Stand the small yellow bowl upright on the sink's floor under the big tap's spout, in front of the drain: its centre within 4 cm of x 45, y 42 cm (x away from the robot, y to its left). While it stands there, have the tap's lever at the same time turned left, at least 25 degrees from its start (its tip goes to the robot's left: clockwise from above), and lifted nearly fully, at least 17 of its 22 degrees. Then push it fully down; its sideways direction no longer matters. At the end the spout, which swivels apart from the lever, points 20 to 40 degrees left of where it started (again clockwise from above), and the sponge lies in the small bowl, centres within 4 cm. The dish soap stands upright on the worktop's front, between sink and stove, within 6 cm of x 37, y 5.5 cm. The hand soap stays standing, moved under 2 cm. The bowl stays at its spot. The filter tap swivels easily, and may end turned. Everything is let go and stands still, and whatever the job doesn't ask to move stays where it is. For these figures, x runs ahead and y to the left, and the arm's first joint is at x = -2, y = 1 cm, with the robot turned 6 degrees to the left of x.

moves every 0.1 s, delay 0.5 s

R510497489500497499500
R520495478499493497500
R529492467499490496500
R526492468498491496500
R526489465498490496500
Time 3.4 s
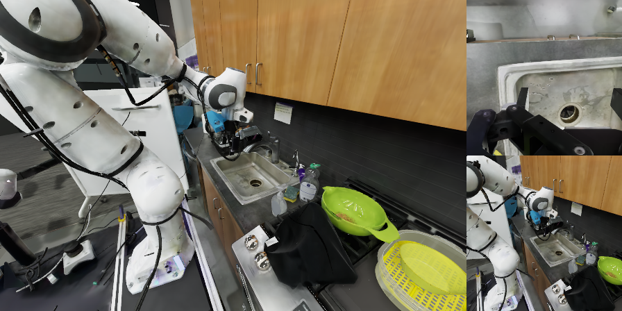C529 R490588423484598515461480590089e423484329

R527487463497489496500
R530485459497488495500
R524486465498490496500
R525486465498489496500
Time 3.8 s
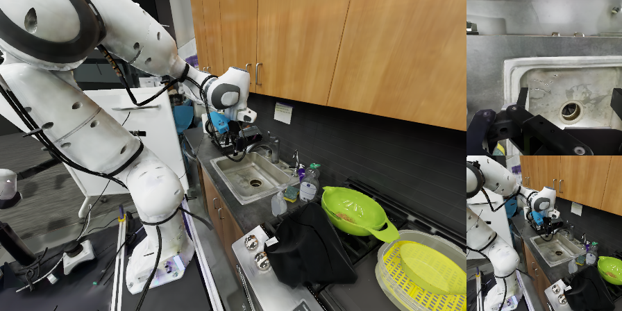C529 R495587419486598514456481588089e423484329

R526486463497488496500
R529485459497487495500
R524487466497490496500
R524487465498490496500
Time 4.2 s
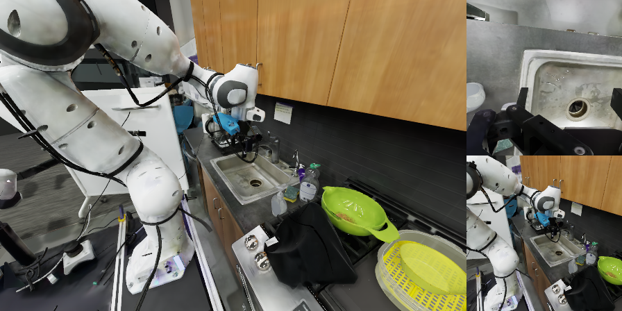C529 R503586410488599512448484584089e423484328

R526486463497489496500
R529485459497488496500
R524486465497490497500
R525486465497489497500
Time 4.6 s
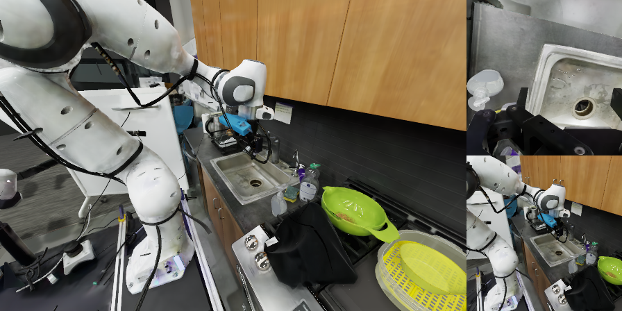C529 R511583401492599510439487578089e422484327

R526487464497488496500
R530486460497488496500
R524488466497490497500
R526489465497490497500
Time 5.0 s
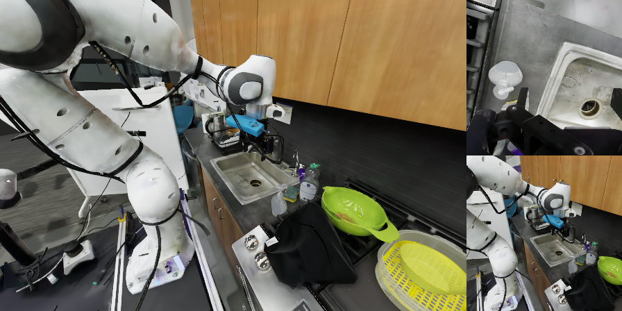C529 R519581392495600508432491572089e422485326

R528490464497489496500
R532490460496487496500
R528492467497490497500
R530494467497490497500
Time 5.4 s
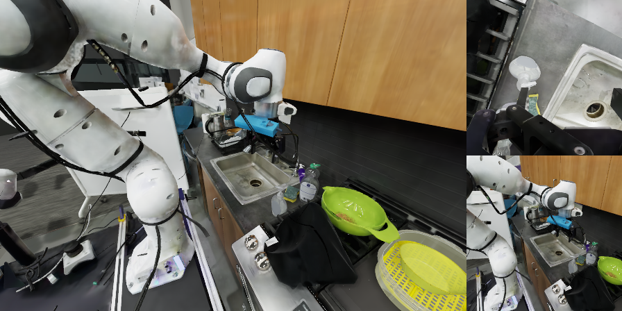C529 R526579383499600507424495565089e423485325

R532495466496489496500
R537496462496487495500
R532496468497489495500
R533498466497489495500
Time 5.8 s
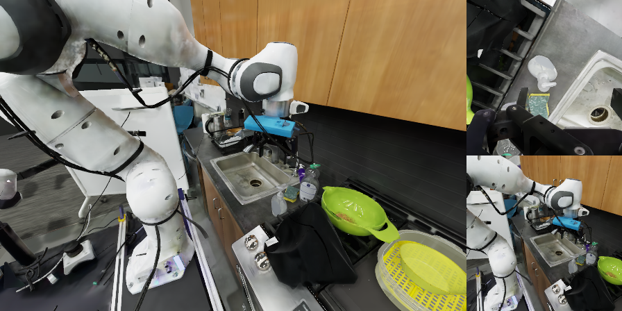C529 R533576373502600505418498558089e423485325

R535499465497489495500
R538500461497488494500
R532500467497490495500
R533501466497490496500
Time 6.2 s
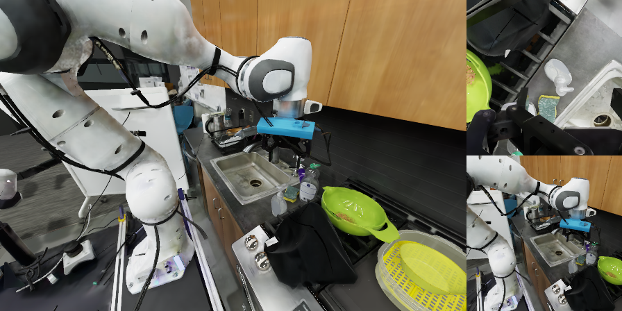C529 R541575364505600504413502549089e426484325

R534502465496489495500
R538503461496488494500
R532503467496490495500
R532505466496489496500
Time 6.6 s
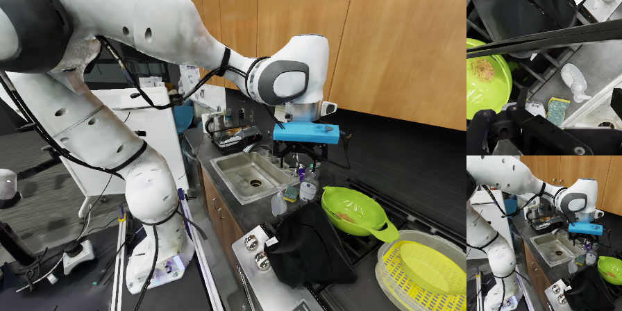C529 R549576355509600504409506541089e429483325

R534506465496489495500
R537508461496488495500
R531507468497490496500
R532508469497490496500
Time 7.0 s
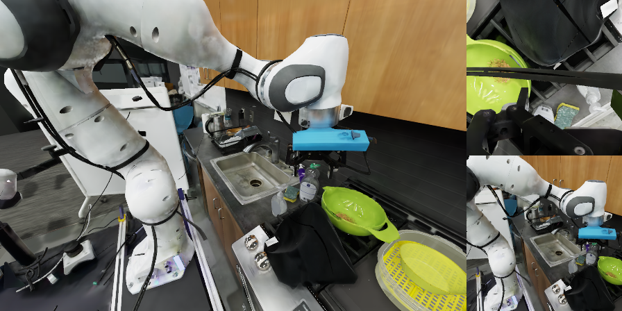C529 R557577346513599504406511532089e433483326

R534509470498489495500
R537511469499488495500
R531510474499490496500
R532511473499491496500
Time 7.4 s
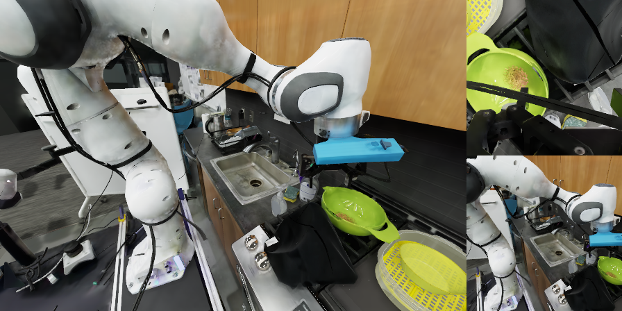C529 R565579337516599503404515522089e439482327

R534512473499490496500
R538513470499489495500
R533510474498491496500
R534511472497490496500
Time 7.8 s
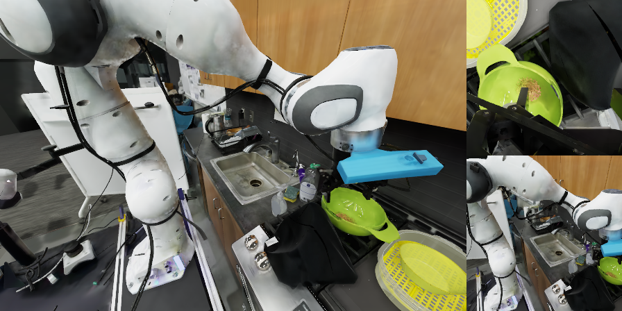C529 R572583327520598502403520512089e445482329

R535512471498489495500
R538514467498489495500
R532511470497491496500
R533514468497491496500
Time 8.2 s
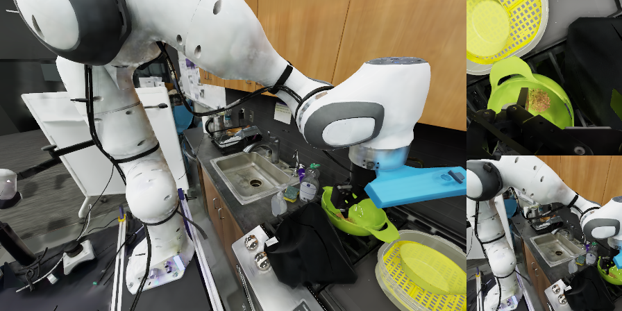C529 R580587319523597504403523503089e454483332

R535516469497490495500
R537518468498490495500
R532517472497492496500
R528520481498494497500
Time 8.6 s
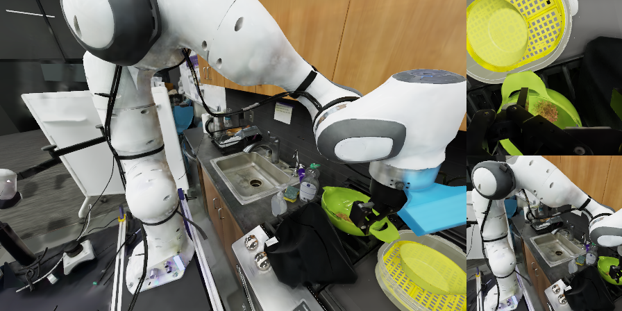C529 R587591312526596506404527494089e463485336

R524521490499496497500
R522520495499497497500
R519517496499497498500
R516513496500498498500
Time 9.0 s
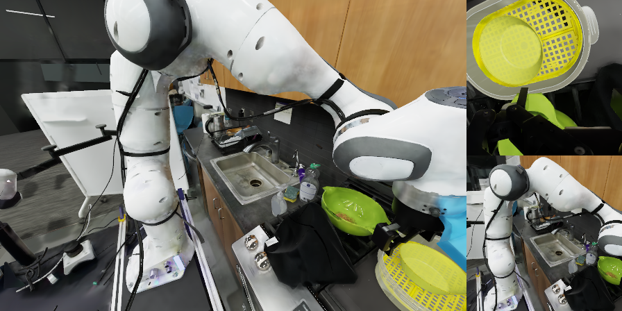C529 R595596303529595507406530485089e473489339

R515510496500498498500
R513507496500498497500
R513507496500498497500
R512506497500499497500
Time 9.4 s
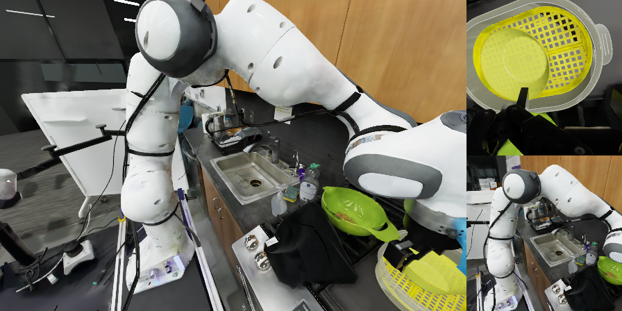C529 R599602300530595506406530482089e481493341

R512507497
R511505497
R509502497
R508500497
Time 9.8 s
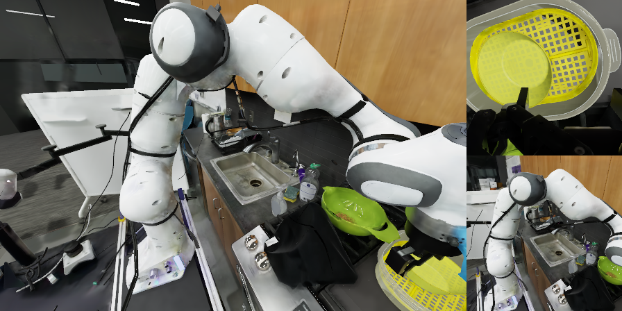C529 R602606300529595506407530480089e485495342

R508498498
R507497498
R507497498
R506498498
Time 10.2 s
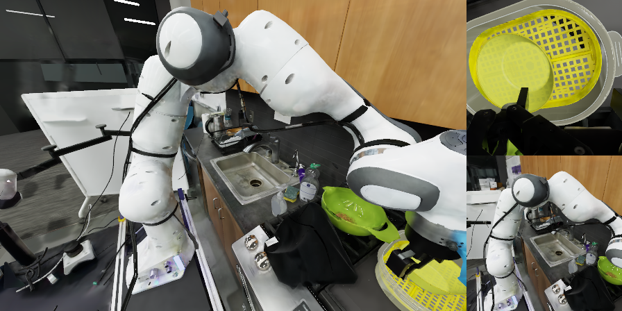C529 R603609300530595506407530480089e487497342

R504499499
R502500500
hold
hold
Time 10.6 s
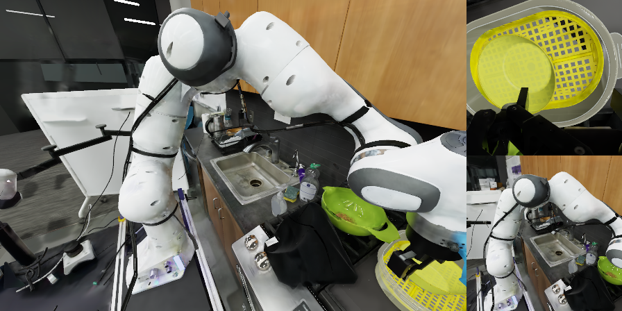C529 R604609299530595506407531480089e487497342

hold
hold
hold
R505513505500500500460
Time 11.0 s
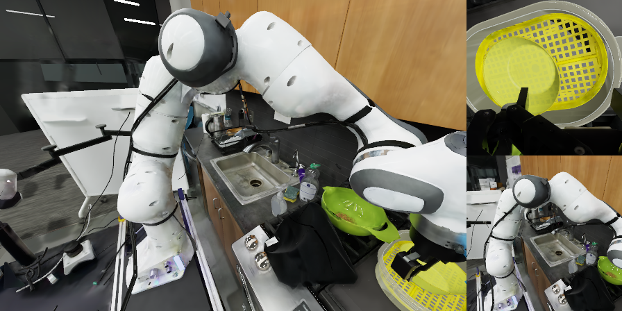C529 R605608299532595507408532480089e488497341

R510526510500500500460
R510529510500499500460
R511531507499499501465
R511528503499500501475
R510522500500500500486
R509517499500500500495
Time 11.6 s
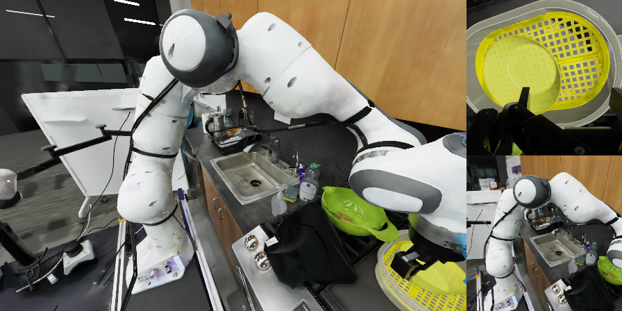C529 R605610300532594507408533480081e489498341

R507512499
R506508499
R505504500500500499460
R503501500500500499460e501500495
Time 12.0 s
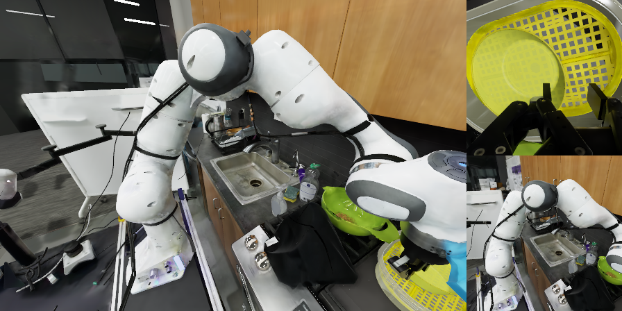C529 R608619303531595507408532479043e494502342

R502500500500500500463e499499495
R500499500500500500474
R499498499500499500484
R499498499499499501494
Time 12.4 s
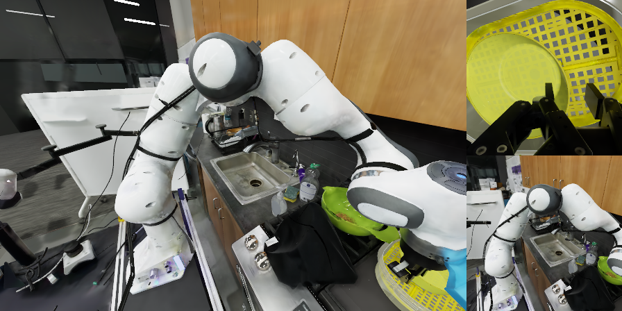C529 R609623303531595507407532480039e497505342

R498498500
R498498500
R498499501
R498499501
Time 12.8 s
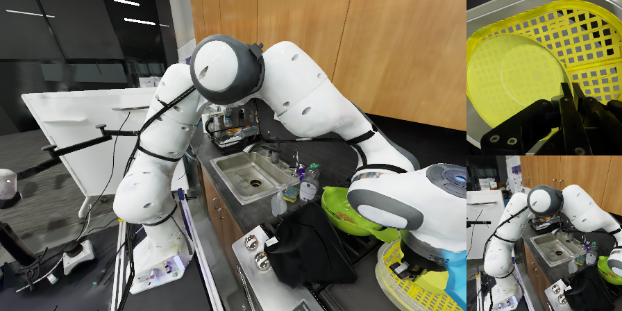C529 R610624303532594507408533480006e497505341

R497499501
R497499501
R497499501
R497487501
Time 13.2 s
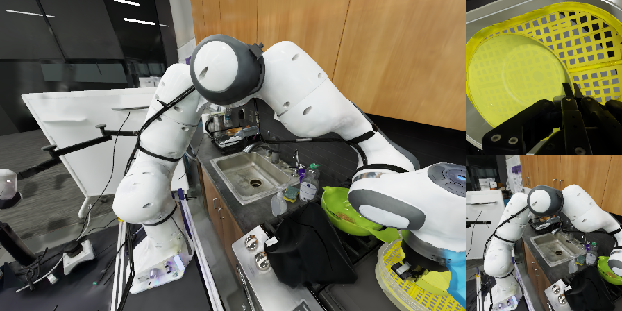C529 R611623302532595507408533479004e497505341

R497474500
R496457499
R494443498
R487432497
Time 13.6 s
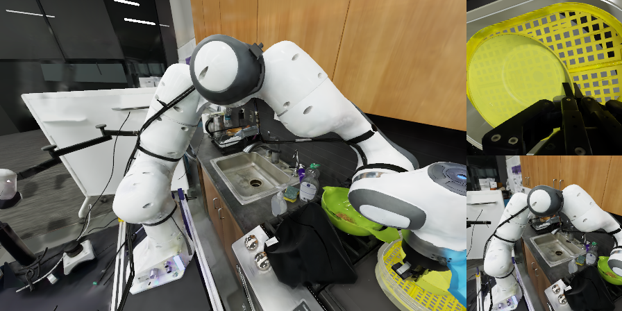C529 R611623302532595506408532478004e497505341

R482426498
R477425499
R474426500
R477451503
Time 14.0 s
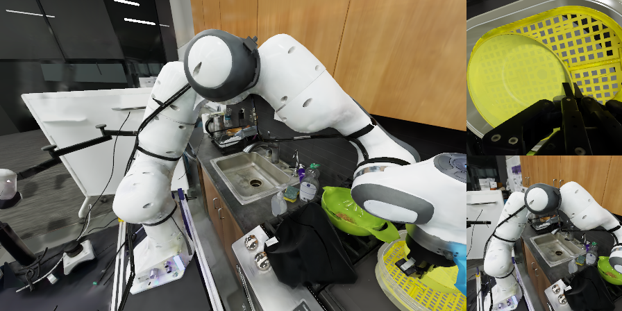C529 R611617302531595506408532479004e494502340

R483474505
R488495507
R492505506
R495507506
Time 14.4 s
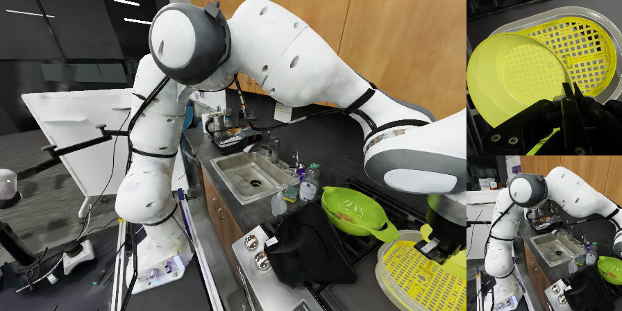C529 R608595299532595505408532478004e485495339

R497504505
R498501503
hold
hold
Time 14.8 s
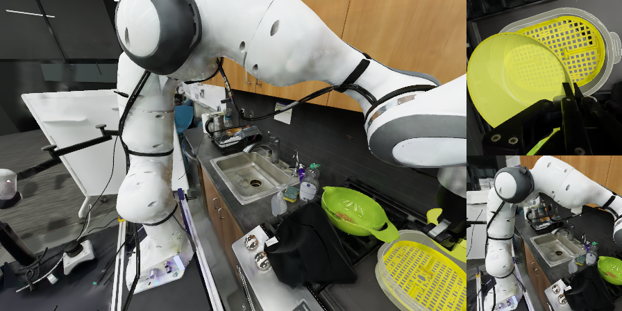C529 R604584299532594507408533479004e477490337

hold
hold
hold
hold
